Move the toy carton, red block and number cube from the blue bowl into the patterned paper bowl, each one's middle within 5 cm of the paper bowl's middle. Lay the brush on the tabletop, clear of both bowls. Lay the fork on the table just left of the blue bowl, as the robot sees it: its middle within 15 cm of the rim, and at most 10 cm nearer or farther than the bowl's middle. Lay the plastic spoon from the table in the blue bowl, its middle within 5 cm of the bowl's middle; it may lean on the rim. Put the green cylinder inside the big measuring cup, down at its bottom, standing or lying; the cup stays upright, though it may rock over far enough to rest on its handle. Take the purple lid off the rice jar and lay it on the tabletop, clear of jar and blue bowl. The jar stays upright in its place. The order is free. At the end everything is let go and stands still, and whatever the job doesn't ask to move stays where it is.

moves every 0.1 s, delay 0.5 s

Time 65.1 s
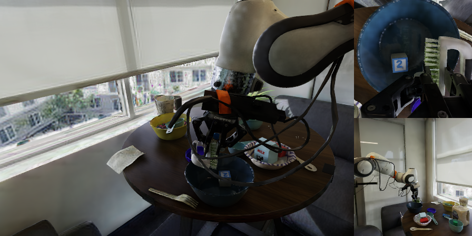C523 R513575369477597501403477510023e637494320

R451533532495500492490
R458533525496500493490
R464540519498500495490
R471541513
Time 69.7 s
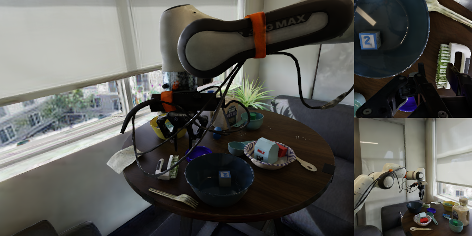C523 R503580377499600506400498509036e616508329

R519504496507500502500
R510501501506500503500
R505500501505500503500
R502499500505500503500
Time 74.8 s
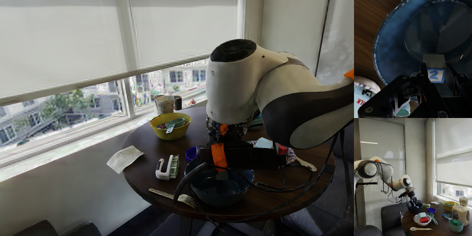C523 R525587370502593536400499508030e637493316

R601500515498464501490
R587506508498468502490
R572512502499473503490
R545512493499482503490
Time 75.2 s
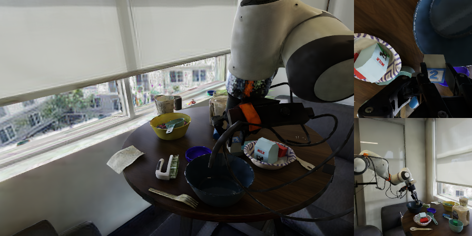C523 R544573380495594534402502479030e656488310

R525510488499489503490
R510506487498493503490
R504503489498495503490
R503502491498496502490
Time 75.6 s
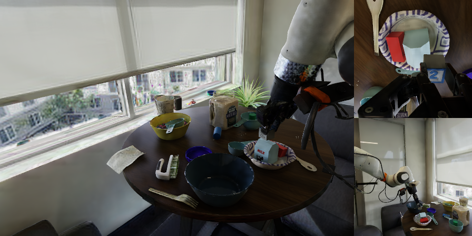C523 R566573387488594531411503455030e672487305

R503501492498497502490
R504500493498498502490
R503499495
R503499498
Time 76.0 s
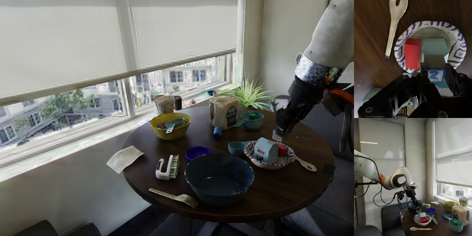C523 R572575386485594531415503448030e679488302

hold
hold
hold
R498501501
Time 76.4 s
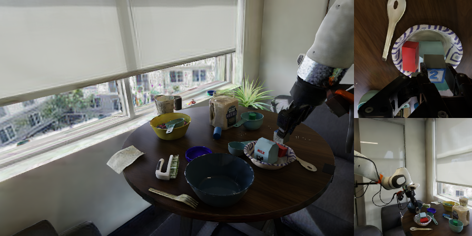C523 R572576384482594529416501446030e681488301

R498501501
R498501501
R498501501
R498501501
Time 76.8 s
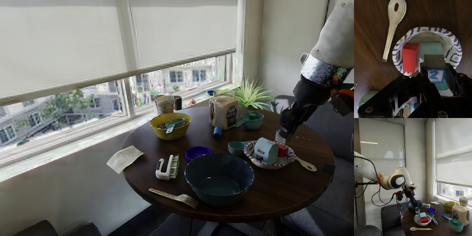C523 R573576384482594528416500446030e681488301

R498501501
R498501501
R499512500
R501523500500502500490
R502532499
R503536500
R503532501501503500490
R503527503501503499490
R502521504502503499490
R502517505502502499490
R502513505503502499490
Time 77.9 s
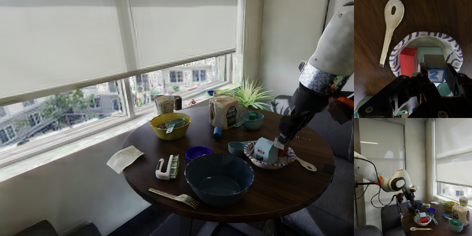C523 R572583384481594527416499445030e679488302

R502510504503502499490
R503506504503502499490
R503504503
R503502502
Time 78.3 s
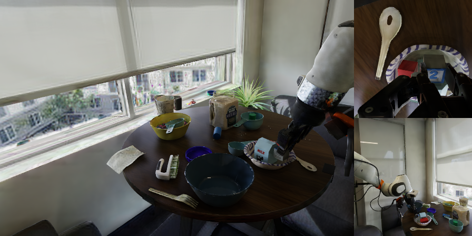C523 R572591384481595527416499446030e676487304

R503501502
R503501502
R503501502
R503501501
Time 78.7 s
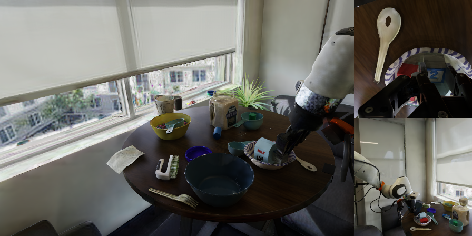C523 R572593384481594527416499446030e674487304

hold
hold
hold
R500499500500500500514
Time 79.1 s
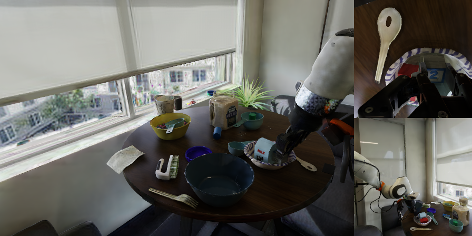C523 R572593384482594528415500447030e674487304

R500498500500500500511
R500498500500500500511
R500499500500500500505
hold
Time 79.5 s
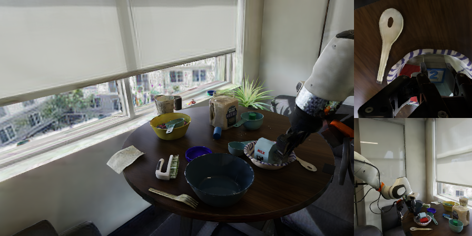C523 R573593385483594529415501447030e674487304

hold
hold
hold
hold
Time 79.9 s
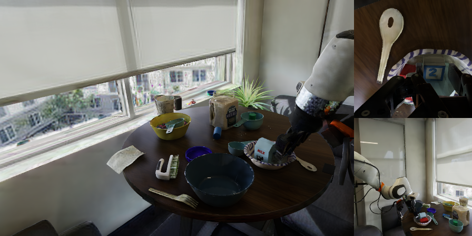C523 R573593385483594529415501447041e674487304

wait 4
R502484497
R503469494
R509453506495502499500
R515443517490505497500
R523455539482509495489
R528471557476512493489
R528496569472514490485
R524515576471515488494
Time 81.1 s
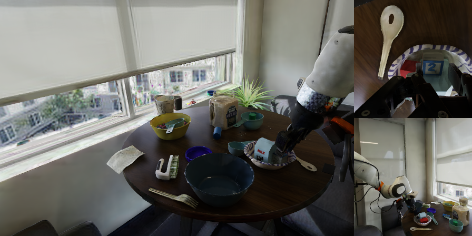C523 R574585386484594530414501450041e676487303

R509540564476512488492
R497557550480508489500
R486562528486504492500
R483557512490501495500
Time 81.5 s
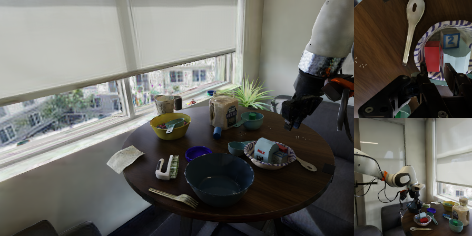C523 R584574398490598515408497462029e674488306

R484544503494499498500
R486533500497498501500
R487524499498498502500
R489520498498498503500
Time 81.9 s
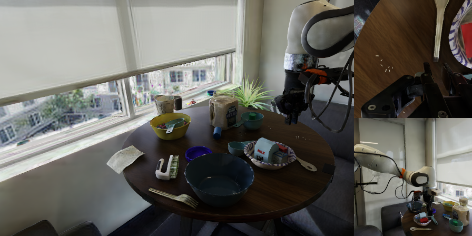C523 R589588414502600496403501475021e657489320

R490518497498498503500
R491518496498498503500
R492515496498498502500
R493512497498498502500
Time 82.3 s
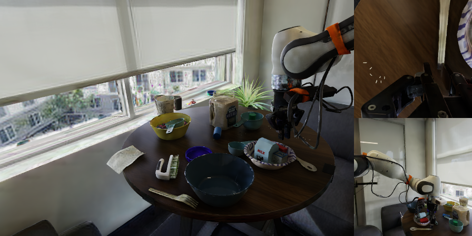C523 R587597415505600493403503476021e649491326

R494509497498498502500
R494508498498498503500
R494507498498498503500
R494507498498498503500
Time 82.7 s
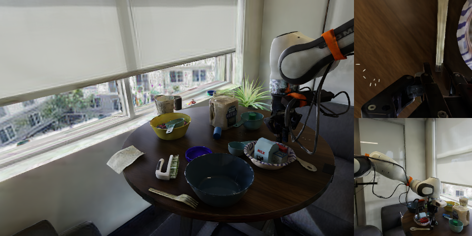C523 R586600414505600493403503476021e648491327

R496507498
R498505499
R499503500
hold
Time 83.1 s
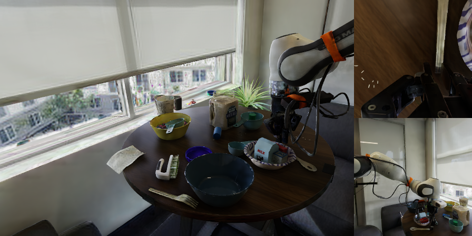C523 R585601414504600492403502475021e648492327

hold
hold
hold
hold
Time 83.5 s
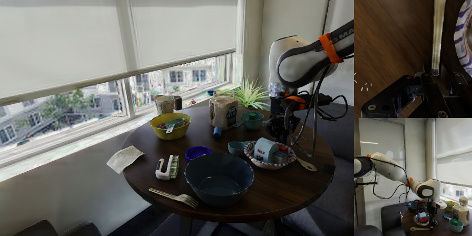C523 R585602414503600491404500474021e647492327

hold
R499500499
R499502499
R500503500
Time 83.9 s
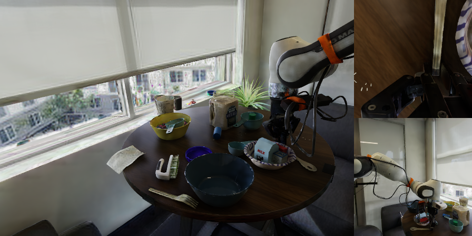C523 R585602414502600491404500474021e647492328

R500505500
R500507500
R501508500
R501507500500500499479
R501506500500500499479
R500505499500500500481
R500505499500500500491
R500505499500500500492
R500505499500500500492
R500505499
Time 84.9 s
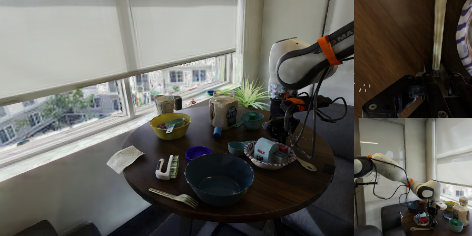C523 R585603414502600491403500474008e647492328

R500505499
R500505499
R500505499
R500505499
R500505499
R500505499
R500505499
R500505499
R501495499
R502486499
R503472500
R504458500
R502442499
R501430497
R499429496
R497431495500500497492
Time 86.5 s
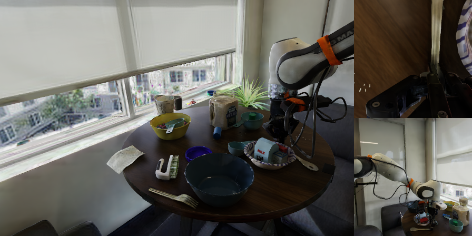C523 R584603414502600492403500474008e647492327

R499451496500501496492
R502469497501502495492
R506483499501502495492
R508489499500502495492
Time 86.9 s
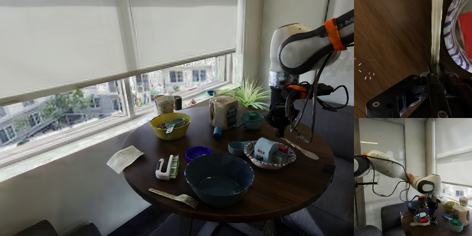C523 R583589414499600491404497473008e650491325

R509489499500502495492
R509489500500502495492
R506490500501502496492
R504492500501502498492
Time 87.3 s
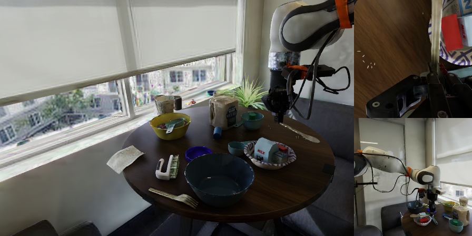C523 R580579413498600491404496472008e652490324

R502495500
R502498500
R502499500
hold
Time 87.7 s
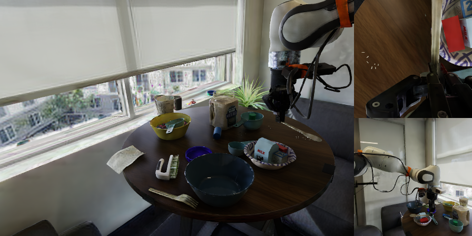C523 R582578413502600491404499473008e652490324

hold
hold
hold
hold
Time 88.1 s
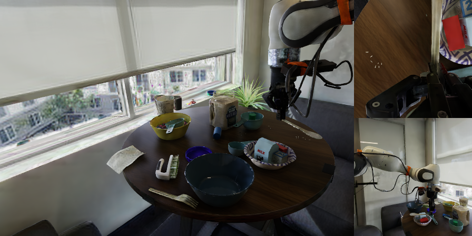C523 R582576413503600492403500474008e652490323

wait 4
R494488496
R488475494502500501492
R463474485507500502492
R442477478512500503492
R424486471515500503492
R414494469517500504492
R413500470518501504492
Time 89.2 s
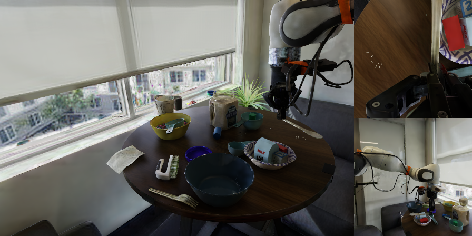C523 R581574412502600493403500474008e652489322

R414503472518501505492
R415505475518501505492
R414505476517501505492
R417511479516501505492
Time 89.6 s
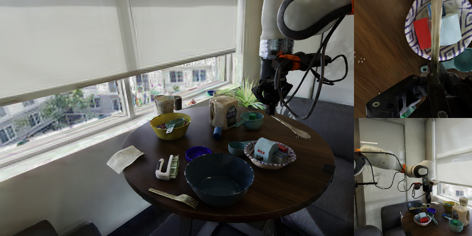C523 R563568404499600504404500473008e652489319

R419516482515501505492
R434526489511501504492
R448535495508501503492
R465536502505501502492
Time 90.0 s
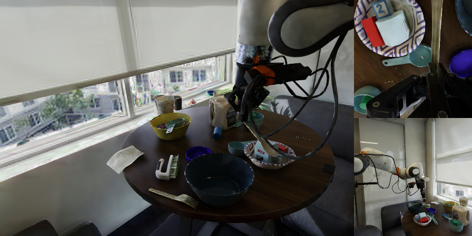C523 R540567392495597523404501473008e646490317

R475534506503501502492
R482527506
R486523505
R489519504
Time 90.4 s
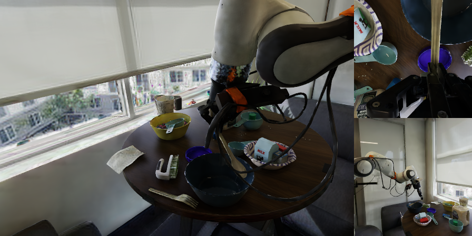C523 R521572385491593535404501473008e638492317

R491517503
R493514503
R493511503
R494508503
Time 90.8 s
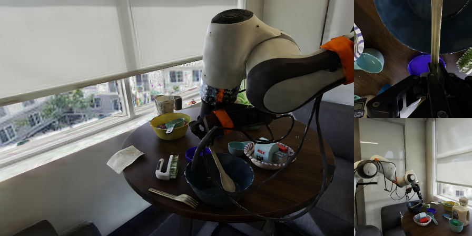C523 R517580385491593537403501474008e633494319

R494507503
R494507503501500501514
R494507503501500501514
R495507503501500501514
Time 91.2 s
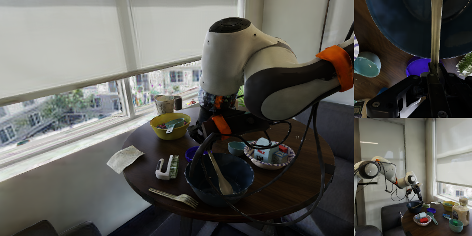C523 R517583385491593537403501474008e632495319

R496505502501500500506
R497503500
R498500499
R498498499
